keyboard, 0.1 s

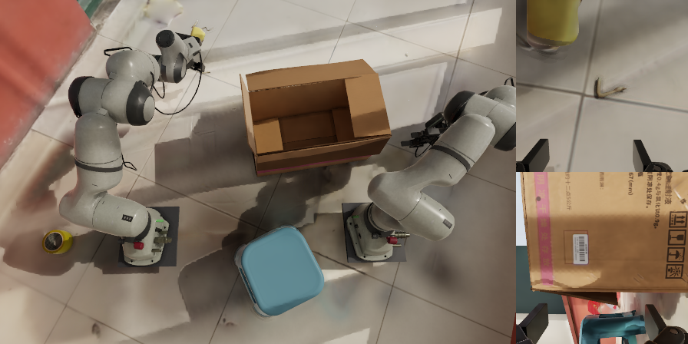R 609 1177 490, -100 0 -7, 0 100 0, 88. L -315 1222 868, 8 95 31, 97 0 -25, 77. Camera 1335, -1 96 29, 100 1 0

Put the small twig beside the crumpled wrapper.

L> a17 r15 s16 i1 z11
